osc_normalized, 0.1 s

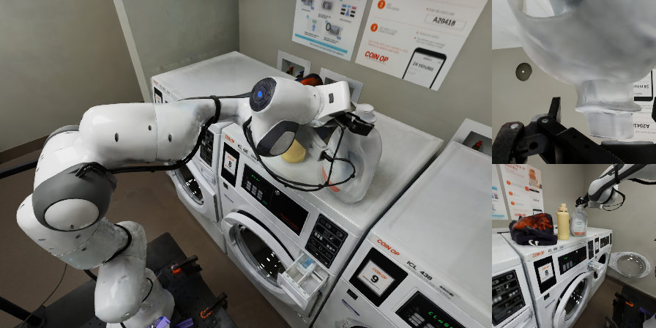R 663 -198 269, 86 -26 -43, 29 96 -1, 83. Camera 40 -434 663, 48 54 -69, 75 -66 0

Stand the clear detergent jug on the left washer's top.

[0.022, -0.006, -0.012, 0.000, 0.000, 0.000, -0.97]
